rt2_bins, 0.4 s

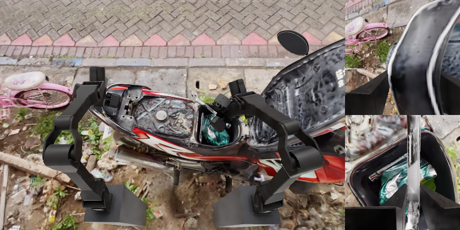R 362 -175 70, 29 33 -90, 78 -62 3, 12. L 429 384 119, 48 39 -79, -2 -89 -45, 48. Camera -97 16 881, 50 2 -87, 1 -100 -2

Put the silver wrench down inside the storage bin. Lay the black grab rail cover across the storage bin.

0 129 98 79 134 124 115 255 128 128 139 128 128 128 243
